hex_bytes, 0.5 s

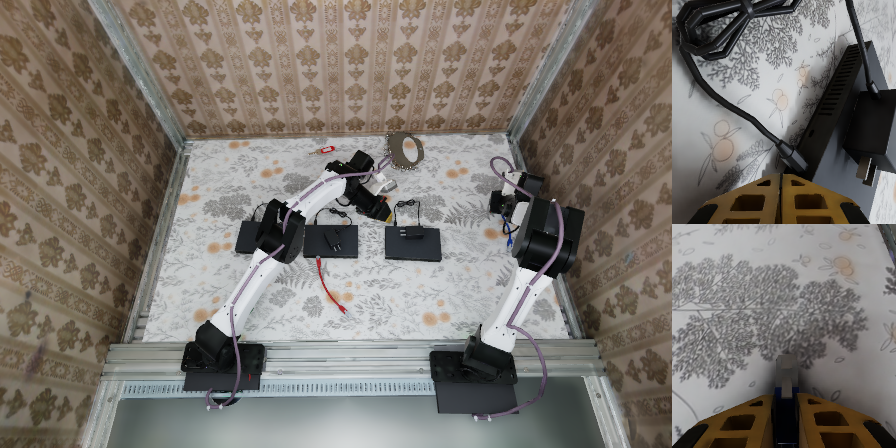R 478 962 642, 10 71 70, 99 0 -14, 11. L 126 948 565, 71 64 -27, 43 -71 -56, 0. Camera 975, -2 86 50, 100 3 0

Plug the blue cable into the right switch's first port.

9F38196B57DB8B57D7FFF81080D7FC7FD81B81AFFF
